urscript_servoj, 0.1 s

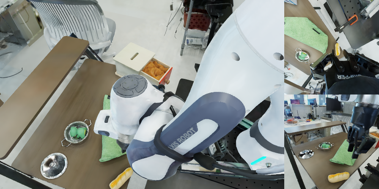R joints 76 15 -44 -147 35 159 -58, 401 212 131, 3 7 -100, -86 51 1, 43. Camera 268 421 794, 23 -55 -80, -93 -38 0
servoj([1.3182, 0.2539, -0.7596, -2.5734, 0.6073, 2.7668, -1.0038])
rq_move(130)

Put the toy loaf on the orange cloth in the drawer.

servoj([1.3483, 0.4134, -0.7096, -2.3883, 0.5676, 2.6453, -0.9289])
rq_move(129)
